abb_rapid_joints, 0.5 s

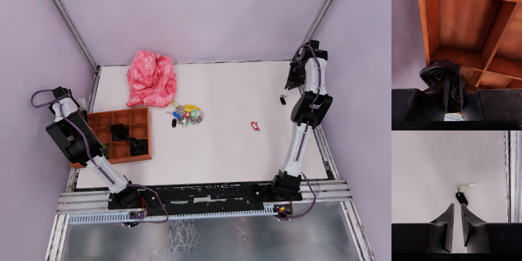R joints -18 146 146 -71 -6 2, 509 -449 79, 33 1 -94, -30 -95 -11, 15. L joints 34 111 82 -47 -6 22, 300 545 55, 14 21 -97, 24 -96 -18, 18. Camera -177 47 947, 47 -2 -89, -5 -100 0
T_ROB_R: MoveAbsJ [-17.8,146.4,146.0,-71.3,-5.8,2.1], vmax, fine, tool0;
T_ROB_R: g_MoveTo 14.9;
T_ROB_L: MoveAbsJ [34.4,110.7,81.8,-47.3,-5.7,22.1], vmax, fine, tool0;
T_ROB_L: g_MoveTo 17.5;

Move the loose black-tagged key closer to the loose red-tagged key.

T_ROB_R: MoveAbsJ [-18.6,148.9,146.6,-71.4,-8.3,2.2], vmax, fine, tool0;
T_ROB_L: MoveAbsJ [34.4,110.7,81.8,-47.4,-5.7,22.1], vmax, fine, tool0;
T_ROB_L: g_MoveTo 0.0;
